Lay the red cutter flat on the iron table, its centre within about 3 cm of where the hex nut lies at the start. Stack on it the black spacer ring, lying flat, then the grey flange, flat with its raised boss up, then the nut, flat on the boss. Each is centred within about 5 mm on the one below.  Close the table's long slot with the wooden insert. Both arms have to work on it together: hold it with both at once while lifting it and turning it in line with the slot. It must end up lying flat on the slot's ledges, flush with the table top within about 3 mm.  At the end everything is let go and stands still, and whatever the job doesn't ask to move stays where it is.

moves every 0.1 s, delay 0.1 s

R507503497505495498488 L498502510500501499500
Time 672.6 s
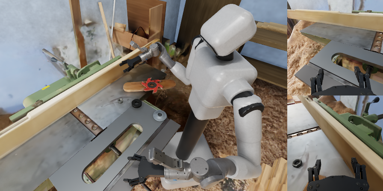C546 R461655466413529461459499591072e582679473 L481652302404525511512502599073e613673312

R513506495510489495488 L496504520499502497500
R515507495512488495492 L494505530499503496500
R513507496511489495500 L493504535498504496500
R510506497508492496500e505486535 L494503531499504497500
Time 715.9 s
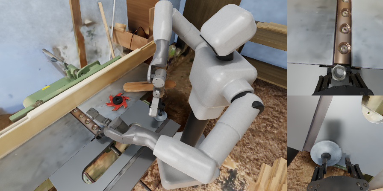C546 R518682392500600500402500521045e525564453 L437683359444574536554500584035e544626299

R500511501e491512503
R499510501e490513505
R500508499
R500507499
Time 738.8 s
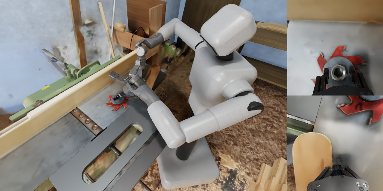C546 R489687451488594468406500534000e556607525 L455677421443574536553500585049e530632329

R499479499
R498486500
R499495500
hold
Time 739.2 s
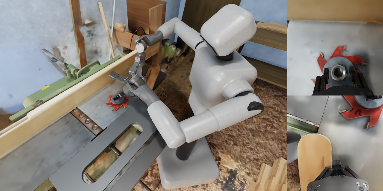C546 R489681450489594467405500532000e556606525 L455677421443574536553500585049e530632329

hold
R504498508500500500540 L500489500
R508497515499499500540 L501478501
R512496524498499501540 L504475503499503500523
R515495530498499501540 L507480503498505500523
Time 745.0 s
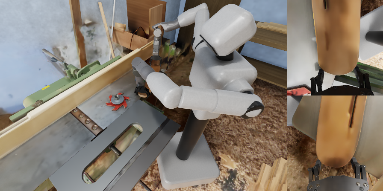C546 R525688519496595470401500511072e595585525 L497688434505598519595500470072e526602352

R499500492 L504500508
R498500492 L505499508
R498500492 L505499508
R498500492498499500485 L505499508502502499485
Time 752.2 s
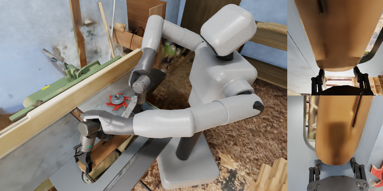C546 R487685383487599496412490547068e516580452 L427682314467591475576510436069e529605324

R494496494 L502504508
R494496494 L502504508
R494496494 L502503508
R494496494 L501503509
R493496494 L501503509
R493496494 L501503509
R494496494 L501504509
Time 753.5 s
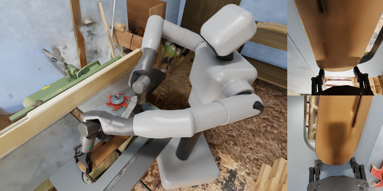C546 R487685383487599496412490547067e516580452 L428682313467591475576510436069e529605323

R496498483 L511512491
R495497484 L510510494
R494499485498501502490 L506509497
R494502482498501502490 L504509497
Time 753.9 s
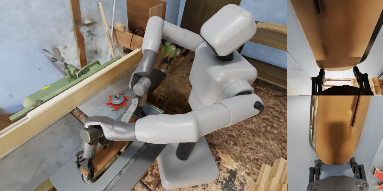C546 R489685379488599496412491547066e516581449 L430684308467591475576510436068e531604319

R495501485498501502490 L505509500
R495499489498501502490 L505508504
R495499490498501502490e497508500 L504507505
R496498489498501503490e497509501 L505506505
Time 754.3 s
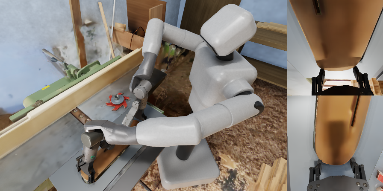C546 R489687376488599497412491547066e516582446 L431686305467591475576510436067e531604317

R498497489497501502490 L506505505
R498496489497501502490 L507504505
R498496489498501502490 L506504506
R495497491496501500490 L504505508500503497490
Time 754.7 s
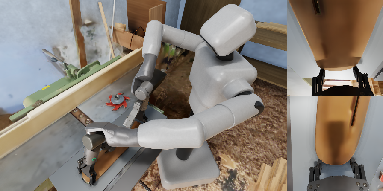C546 R491688375487599497412490547066e515584446 L433686303467591475576510436066e532604315

R494499492493501497490 L502507509497502495490e493509512
R493500493492502496490 L501509510496502493490
R493500494493502496490 L501511512497502493490
R493498494495501498504 L501509511499501495490
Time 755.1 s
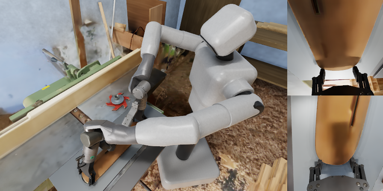C546 R491689375493599492412497547065e514587449 L432687303471591470576503435065e530606319

R493497493497501500500 L502507511501501497490
R492496493497501502490 L501505510
R493496493497501502490 L501505511
R493496493497501502504 L502505511502502499504
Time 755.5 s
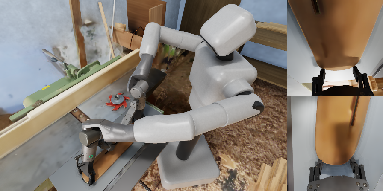C546 R491689375495599490412500547065e513588451 L432688303474591468576500436065e529608322

R493496493498501502500 L502505511
R493496493498502502490 L501505511502502499490
R493495493497502502490 L501505511
R493495493497501502504 L502505511502502499504
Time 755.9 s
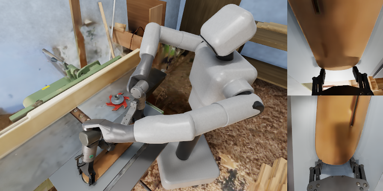C546 R491689375495599490412500548065e513588451 L432688303474591469576500436065e529608322

R493496493497501502500 L502505510
R492496493498501502500 L501504511
R492495493498501502500 L501504511
R493496493497501502500 L501504511
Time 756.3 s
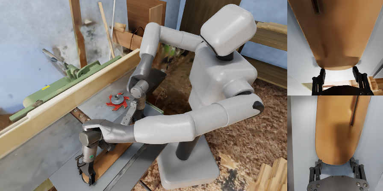C546 R491689375495599490412500548065e513588451 L432688303473591469576500436065e529608322

R493496493497501502500 L502505511
R493496493498501502500 L502505511
R493496493498501502500 L501505511
R493496493497501502500 L501505511
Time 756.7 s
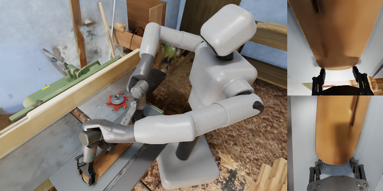C546 R491689375495599490412500547065e513588451 L432688303473591469576500436065e529608321

R493496493497501502500 L502505511
R493496493498501502500 L502505511
R493495493498501502500 L502504511
R493495493498501502500 L501504511
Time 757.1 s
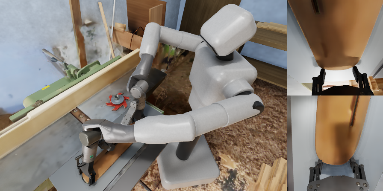C546 R491689375495599490412501547065e513588451 L433688303473591469576500436064e529608322

R493496493497501502500 L501505511
R493496493497501502500 L502505511
R493496493497501502500 L502505511
R493495492498502502500 L501505511
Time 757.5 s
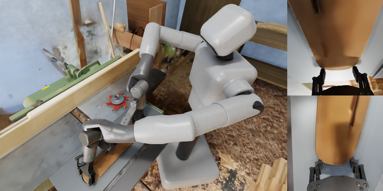C546 R491689375495599490412501547065e513588451 L433688303473591469576500435064e529608322

R493495492498502502500 L501504511
R492495493497501502500e499503501 L501504510
R493496493497501502500 L502505511
R493496493497501502500 L502505511
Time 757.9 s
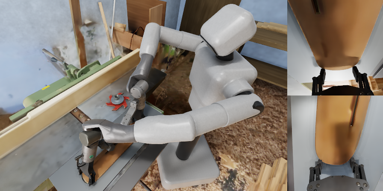C546 R491689375495599490412501548065e513589451 L432688303473591469576500436064e529608322

R493496493498501502500 L502505511
R493496493498501502500 L501505511
R493496493498501502514 L501505510501502498514
R494497493497501502508 L501506510501502498509
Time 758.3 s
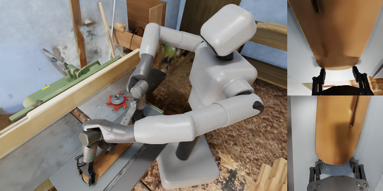C546 R491689375495599490412501548067e513589451 L432688304474591469576500435065e529608322

R497497496498501502506 L501505507502501499507
R505499503 L500502497
R508500505 L499501493
R508500507 L498501492
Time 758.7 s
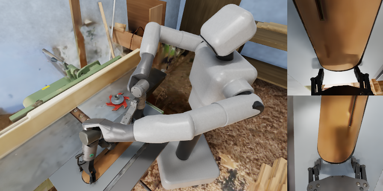C546 R491688374493599488412500548072e513587452 L432689306474592472575501434071e529608323

R505491505500499500500 L499491493
R503482503500498500500 L502482494
R507472503499497500500 L506470496
R513467506499496499500 L510464499
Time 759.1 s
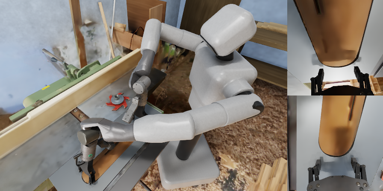C546 R492683376493599488411499546072e514584455 L433685305475592471575500434071e529607322

R512473506499496499500e512471506 L510469499
R509481504e513472501 L507477500
R502491505 L504489499
R501498501 L500495498
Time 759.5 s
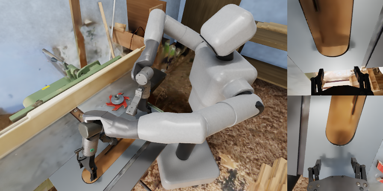C546 R496673379494599487410500543072e518574458 L437675305475592471575500434071e533598315

L499498497
L499498497
L499499497
L499499497
L499499498
hold
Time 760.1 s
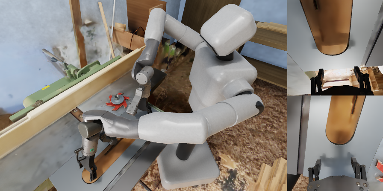C546 R496673379494599487410500543072e519574458 L437674305474592471576501434071e533598315

hold
hold
hold
hold
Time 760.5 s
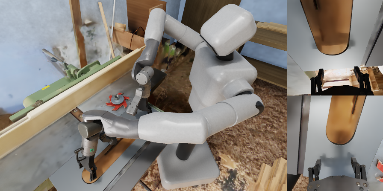C546 R497673379494599487410500543072e519574458 L437674305474592471576501435071e533598315

hold
hold
hold
hold
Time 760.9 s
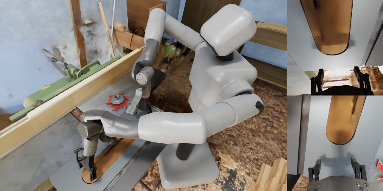C546 R497673379494599487410500543072e519574457 L437674305474592471576500434071e533598315

hold
hold
hold
hold
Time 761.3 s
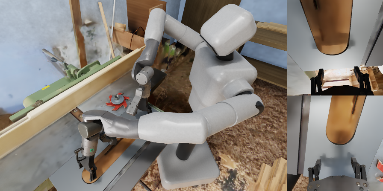C546 R497673379494599487410500543072e519574457 L437674305474592471576500434071e533598315

done
